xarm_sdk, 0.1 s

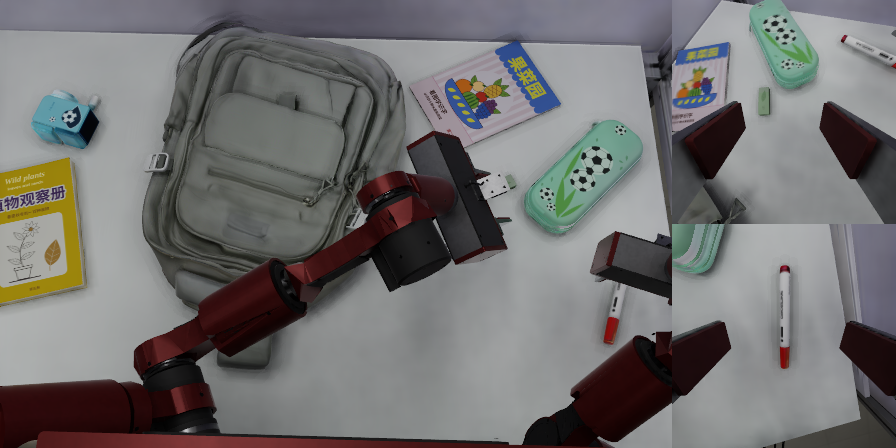R 323 -409 87, 15 -10 -98, -32 -95 4, 92. L 432 -210 109, 30 -56 -77, -92 -37 -10, 62. Camera 73 -7 969, 35 1 -94, 3 -100 0
right.set_servo_cartesian([323.5, -409.0, 86.9, 177.4, -10.0, -17.9])
right.set_gripper_position(846)
left.set_servo_cartesian([431.6, -210.0, 108.5, -173.0, -39.0, -72.6])
left.set_gripper_position(575)

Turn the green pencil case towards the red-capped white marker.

right.set_servo_cartesian([324.6, -410.0, 91.1, 177.6, -10.5, -18.4])
right.set_gripper_position(848)
left.set_servo_cartesian([425.8, -207.1, 110.2, -173.6, -40.0, -72.2])
left.set_gripper_position(562)
